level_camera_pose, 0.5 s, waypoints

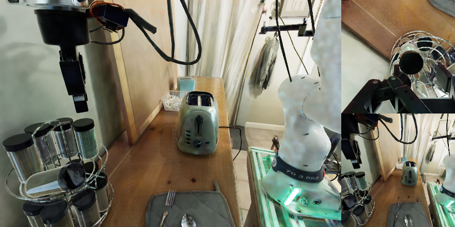R -192 126 329, -4 100 1, 43 3 -90, 56. Camera 416, -1 43 90, 100 2 0
R452532332496600501543503410056

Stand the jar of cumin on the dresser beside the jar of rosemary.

R450546333497600501541502409056
